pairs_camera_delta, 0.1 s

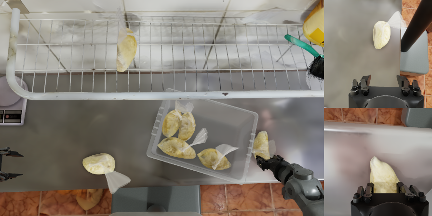R 434 204 1141, -5 -18 98, -99 11 -3, 47. L -494 200 918, 40 27 88, 12 93 -34, 63. Camera 1158, 2 -28 -96

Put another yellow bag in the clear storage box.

R: position x=+0 y=-2 z=-2 rotation rx=+0.3 ry=+0.1 rz=+0.1 grip=-44 | L: rotation rx=+0.0 ry=+0.0 rz=+0.0 grip=+1
